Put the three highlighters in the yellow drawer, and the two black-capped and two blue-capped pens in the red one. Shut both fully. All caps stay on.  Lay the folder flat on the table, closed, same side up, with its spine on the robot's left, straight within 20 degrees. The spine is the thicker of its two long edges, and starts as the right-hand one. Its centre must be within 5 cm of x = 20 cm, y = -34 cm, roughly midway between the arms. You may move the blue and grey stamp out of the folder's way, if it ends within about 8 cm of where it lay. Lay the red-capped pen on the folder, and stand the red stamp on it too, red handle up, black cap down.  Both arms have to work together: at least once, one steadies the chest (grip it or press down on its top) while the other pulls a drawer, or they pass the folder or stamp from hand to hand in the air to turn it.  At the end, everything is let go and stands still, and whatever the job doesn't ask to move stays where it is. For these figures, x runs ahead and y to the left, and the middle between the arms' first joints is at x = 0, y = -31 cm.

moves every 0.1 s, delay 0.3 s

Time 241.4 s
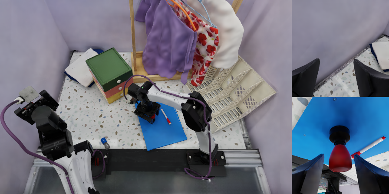C560 R513727342504600496552502585060 L390650329423504563563501577066

R496471503502500503500
R501452502503501505500
R505436501504502506500
R521432496507504510500
R534435492509507512500
R542446490509508513500
R544458491508509513500
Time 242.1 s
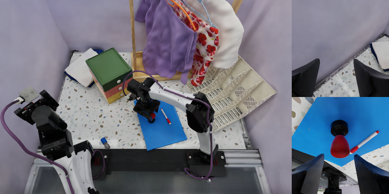C560 R512717344498600500552501585060 L390650329423504563563501577066

R536472494506508511500
R527481495505507509500
R517486498504505508500
R511489500503504507500
R505494502502502505500
